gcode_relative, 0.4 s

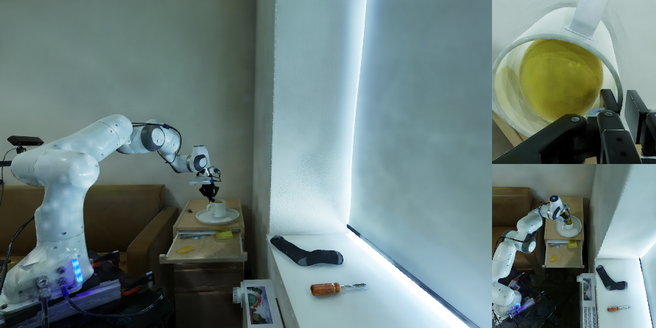R 803 204 440, 23 -3 -97, -28 96 -10, 14. Camera -210 -839 844, 79 60 -13, 61 -79 -1

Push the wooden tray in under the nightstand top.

G91 G1 X-18.8 Y-5.9 Z25.5 A-0.1 B-0.2 C0.4 S40.3
